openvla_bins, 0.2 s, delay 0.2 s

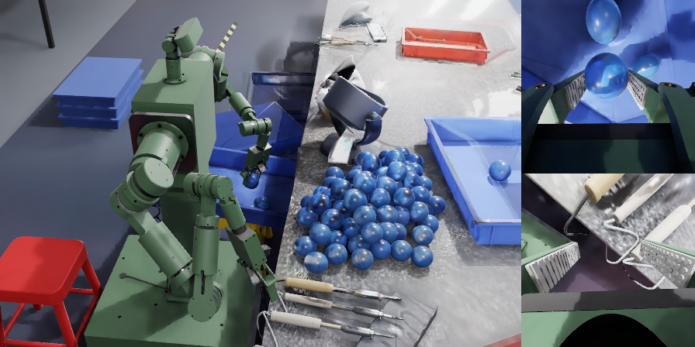R 13 313 1497, 30 82 49, 52 29 -80, 85. L -42 33 2456, -19 65 74, -78 36 -52, 57. Camera 1141, 0 -83 -56

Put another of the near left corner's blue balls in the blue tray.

128 128 128 128 128 128 255 126 140 140 129 128 127 150
